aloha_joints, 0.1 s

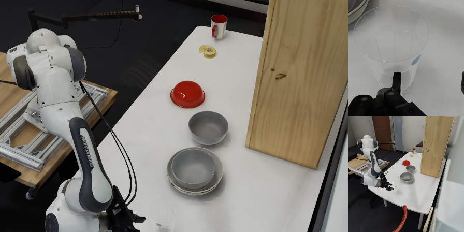R joints -39 49 -6 -84 60 108 49, 614 -340 153, 48 62 -62, 79 -61 0, 64. Camera 1025 -983 1406, -31 64 -70, 90 44 0
[-0.689, 0.847, -0.111, -1.470, 1.052, 1.890, 0.857, 0.73]

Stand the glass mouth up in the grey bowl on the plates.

[-0.511, 0.744, -0.199, -1.507, 0.864, 1.995, 1.073, 0.51]
